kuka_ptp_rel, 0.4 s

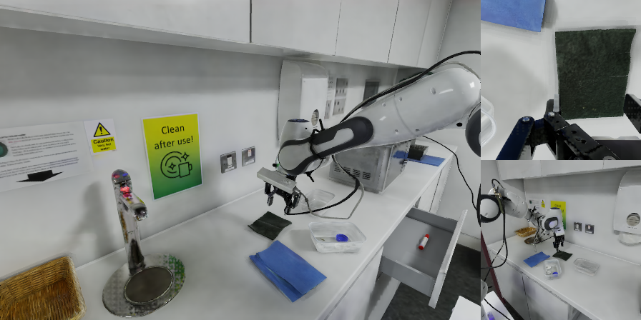R joints 25 17 -22 -106 11 132 76, 660 66 90, 15 3 -99, 97 20 16, 70. Camera 141 643 539, 75 -58 -32, -61 -79 0

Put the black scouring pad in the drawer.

PTP_REL {A1 -0.54, A2 2.05, A3 0.55, A4 -1.09, A5 1.54, A6 2.69, A7 -2.09}
GRIP(70.5)
